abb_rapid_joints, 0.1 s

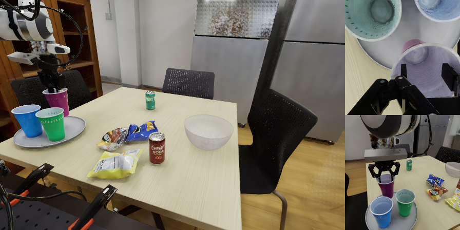R joints 30 32 6 -108 -5 140 44, 515 370 157, 0 -1 -100, 12 99 -1, 53. Camera -8 -325 420, 86 26 -43, 31 -95 4
MoveAbsJ [30.4,32.1,5.5,-108.1,-5.4,139.6,44.4], vmax, fine, tool0;
g_MoveTo 53.1;

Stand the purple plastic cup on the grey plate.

MoveAbsJ [30.3,34.8,5.6,-107.9,-5.5,142.1,44.5], vmax, fine, tool0;
g_MoveTo 53.5;
